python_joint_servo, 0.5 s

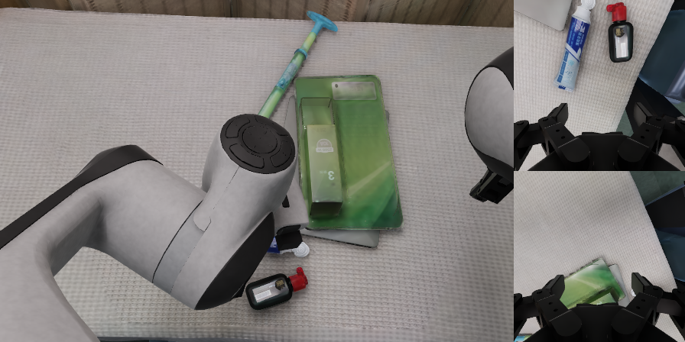R joints -4 -26 3 -144 1 119 67, 404 -258 290, 0 -1 -100, -91 40 -1, 85. L joints -4 -26 -29 -161 -7 130 1, 285 99 163, -6 18 -98, -95 -31 0, 85. Camera 103 26 840, 44 4 -90, 9 -100 0
right.servo_j([-0.065, -0.449, 0.051, -2.514, 0.009, 2.072, 1.175])
right.gripper.move(0.085)
left.servo_j([-0.075, -0.456, -0.513, -2.809, -0.126, 2.262, 0.023])
left.gripper.move(0.085)

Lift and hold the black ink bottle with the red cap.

right.servo_j([-0.084, -0.423, 0.070, -2.501, 0.030, 2.081, 1.182])
left.servo_j([-0.029, -0.135, -0.706, -2.695, -0.026, 2.369, -0.400])
